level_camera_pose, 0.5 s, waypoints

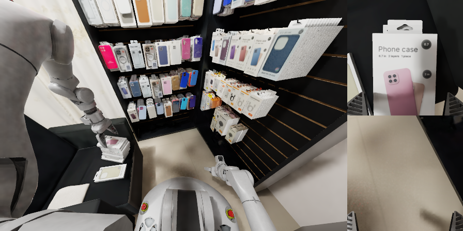R 280 851 365, 3 88 48, 100 1 -8, 119. L -449 526 428, 1 100 0, 18 0 98, 102. Base. Head 4 38. Camera 683, -3 62 79, 100 5 0
R570713341503588548600501492119 L388632357501600500518500598102 B500500500 E500500

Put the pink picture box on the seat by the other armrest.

L388635357501600500518500598102
